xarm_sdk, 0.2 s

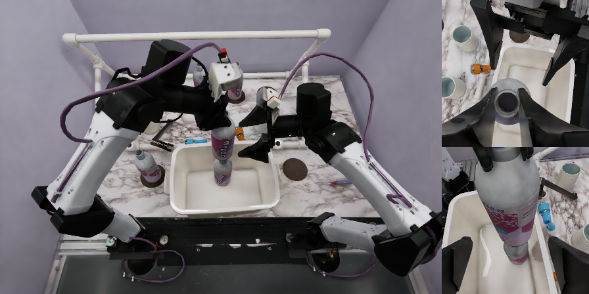R 221 -41 319, 7 97 -21, 100 -8 -4, 92. L 228 3 403, 22 -85 -48, -97 -25 0, 26. Camera -112 25 855, 49 -1 -87, -2 -100 0
right.set_servo_cartesian([220.9, -40.9, 318.8, -168.3, -77.6, 73.7])
right.set_gripper_position(846)
left.set_servo_cartesian([228.0, 3.0, 403.3, -179.7, -61.3, -75.8])
left.set_gripper_position(243)

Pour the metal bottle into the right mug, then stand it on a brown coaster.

right.set_servo_cartesian([218.7, -41.0, 331.3, -177.4, -78.9, 82.6])
right.set_gripper_position(850)
left.set_servo_cartesian([228.1, 1.1, 404.2, -180.1, -61.6, -76.0])
left.set_gripper_position(177)
